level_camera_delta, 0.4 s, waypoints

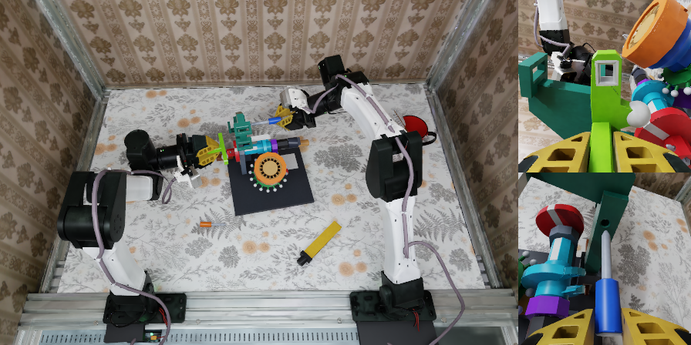R 38 792 621, -88 48 -3, -18 -26 95, 16. L -130 770 515, 98 -1 21, 5 98 -20, 12. Camera 965, -2 87 50, 100 2 0

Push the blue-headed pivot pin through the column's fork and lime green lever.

R500500500500500500484 L514510502502500501488
